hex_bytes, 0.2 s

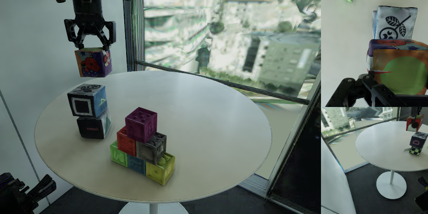R -198 148 566, 0 100 -6, -99 0 11, 71. Camera 389, 2 49 87, 100 -3 0

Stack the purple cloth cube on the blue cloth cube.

90A8098328017FE8A2A7D
